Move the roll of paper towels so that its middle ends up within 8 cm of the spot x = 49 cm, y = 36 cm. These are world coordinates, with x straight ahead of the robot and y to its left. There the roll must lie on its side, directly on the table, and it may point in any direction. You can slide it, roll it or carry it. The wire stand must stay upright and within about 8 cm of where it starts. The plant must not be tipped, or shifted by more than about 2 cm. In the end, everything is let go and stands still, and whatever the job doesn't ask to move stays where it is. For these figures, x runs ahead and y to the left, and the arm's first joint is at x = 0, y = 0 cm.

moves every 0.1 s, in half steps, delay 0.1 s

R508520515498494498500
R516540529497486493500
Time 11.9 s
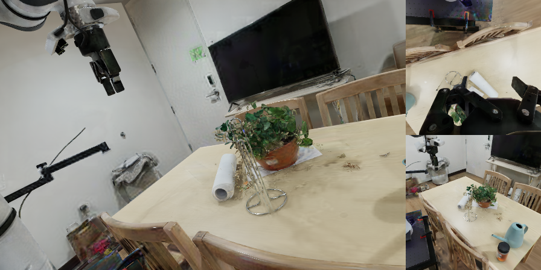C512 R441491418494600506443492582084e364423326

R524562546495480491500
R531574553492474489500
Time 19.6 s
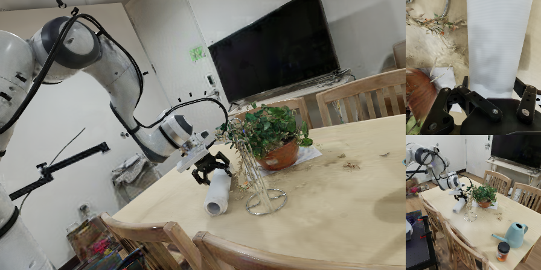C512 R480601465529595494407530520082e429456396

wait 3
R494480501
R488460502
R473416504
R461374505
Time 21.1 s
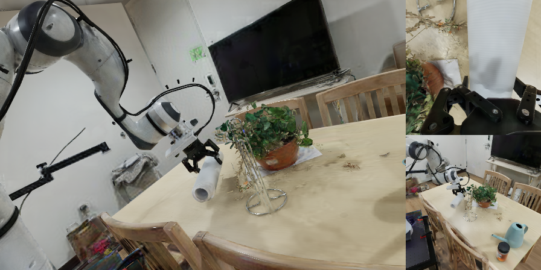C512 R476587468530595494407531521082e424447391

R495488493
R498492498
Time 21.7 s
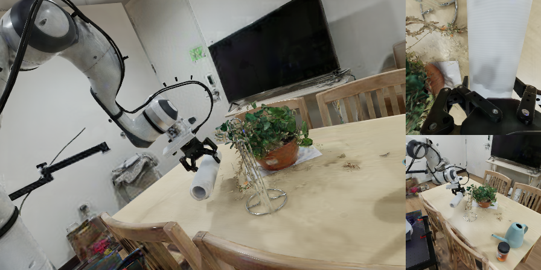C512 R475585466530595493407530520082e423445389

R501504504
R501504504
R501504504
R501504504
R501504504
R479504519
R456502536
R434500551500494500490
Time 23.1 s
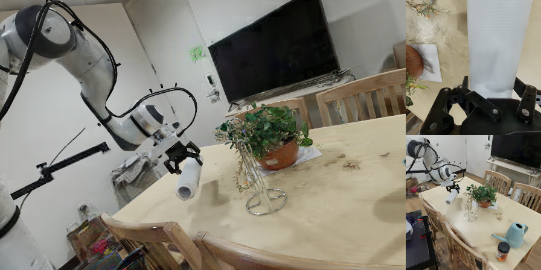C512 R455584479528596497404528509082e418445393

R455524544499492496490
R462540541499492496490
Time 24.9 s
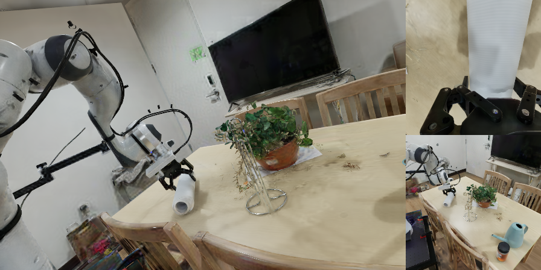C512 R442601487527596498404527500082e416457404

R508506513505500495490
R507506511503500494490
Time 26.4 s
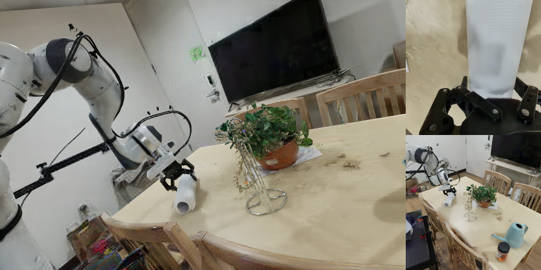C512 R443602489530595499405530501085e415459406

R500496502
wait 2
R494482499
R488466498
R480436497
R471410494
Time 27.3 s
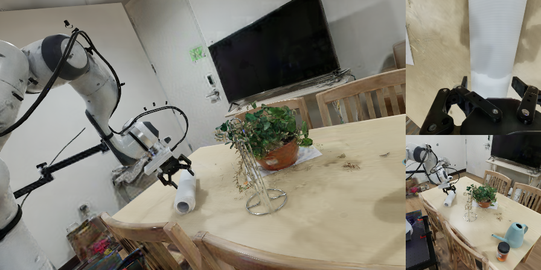C512 R441595492531595502405531501085e414455404

R450354469493502503500
R451356463493500503500
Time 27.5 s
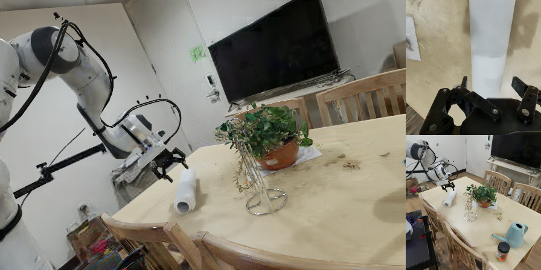C512 R438586494532595503405532502085e412450401

R465402461493500505500
R478444458491498505500
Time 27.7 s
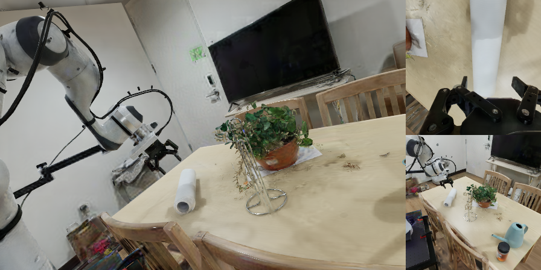C512 R435575494532595503405532502085e409444397

R488480460491498505500
R493500465491498507500
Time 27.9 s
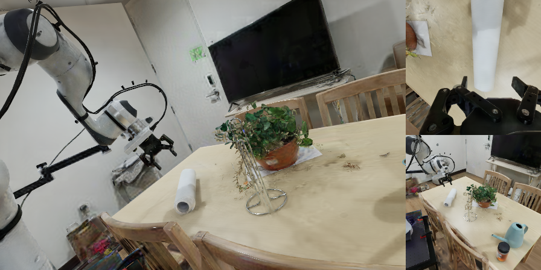C512 R434570493533595503405533502085e407441394

R492502469491500507500
R492500473493500507500
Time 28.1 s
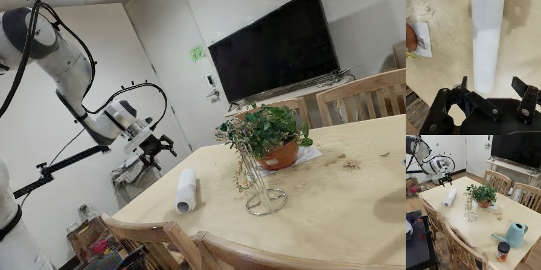C512 R434571492532595502405532502085e407441394

R493496481495500503500
R494492487
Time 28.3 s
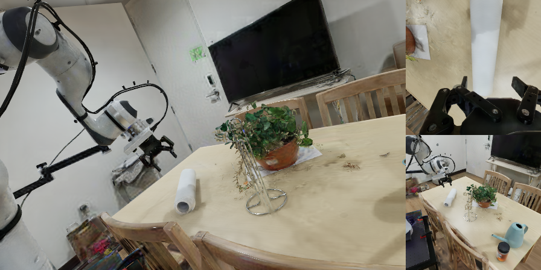C512 R434571490531595500405531501085e408441393

R495492491
R499494496
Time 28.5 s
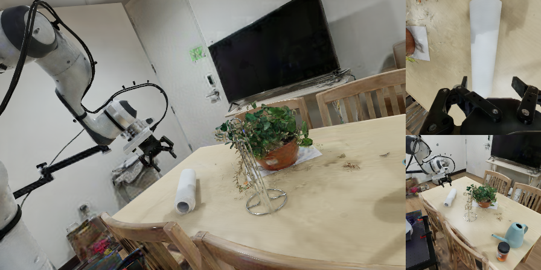C512 R433571489530595500405530501085e408440393

hold
hold
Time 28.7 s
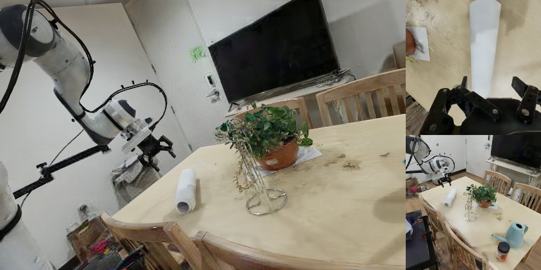C512 R433570489530595500405530501085e407440392

hold
hold
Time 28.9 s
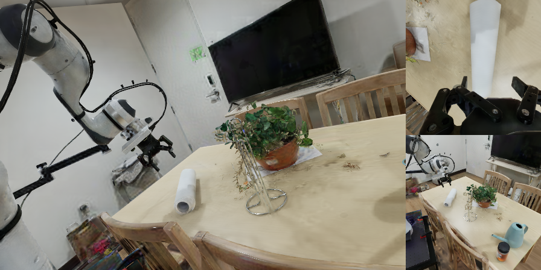C512 R433570489530595500405530501085e407440392

hold
hold
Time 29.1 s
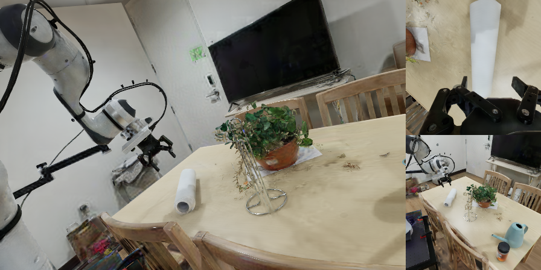C512 R433570489530595500405530501085e407440392

hold
hold
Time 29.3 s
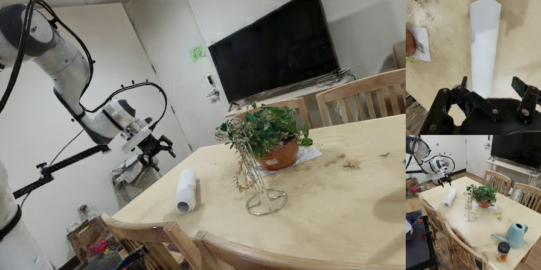C512 R433570489530595500405530501085e407440392

hold
hold
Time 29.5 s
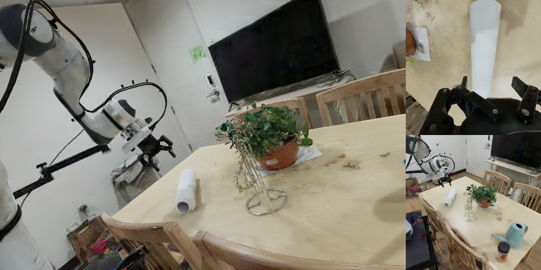C512 R433570489530595500405530501085e407440392

hold
hold
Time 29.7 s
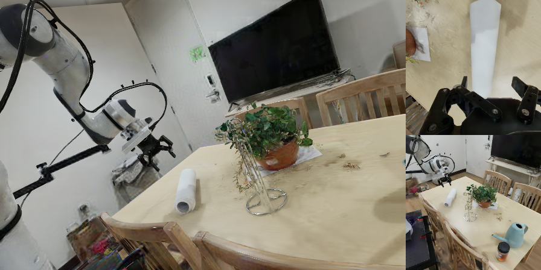C512 R433570489530595500405530501085e407440392

hold
hold
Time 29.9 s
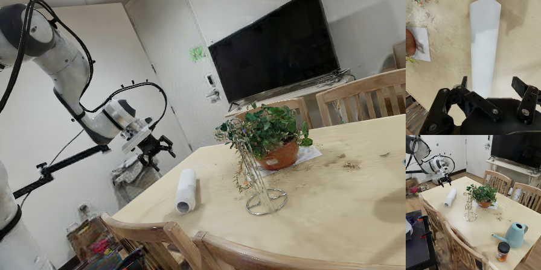C512 R433570489530595500405530501085e407440392

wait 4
R499502504
done
